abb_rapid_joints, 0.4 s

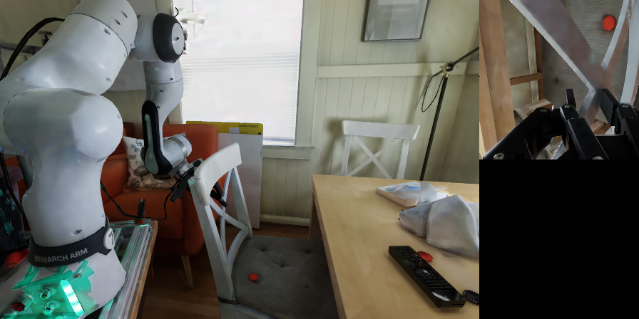R joints 63 44 6 -118 -73 119 70, 321 390 -41, 69 -39 -61, -55 28 -79, 33. Camera 233 -433 419, 18 93 -31, 98 -19 -1
MoveAbsJ [63.3,44.4,6.3,-118.4,-72.9,119.3,69.7], vmax, fine, tool0;
g_MoveTo 33.1;

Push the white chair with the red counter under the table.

MoveAbsJ [60.4,44.3,4.5,-119.5,-75.3,120.6,68.2], vmax, fine, tool0;
g_MoveTo 32.7;
